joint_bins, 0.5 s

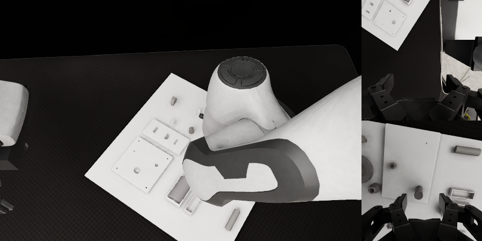R joints -1 13 20 -142 -9 155 97, 447 -83 79, 0 1 -100, -91 42 0, 54. L joints 0 -42 0 -153 -1 111 45, 327 246 322, 0 -1 -100, -100 0 0, 85. Camera 156 5 771, 50 -1 -87, -2 -100 0

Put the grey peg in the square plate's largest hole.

131 137 123 130 121 135 133 161 128 128 128 128 128 128 128 255
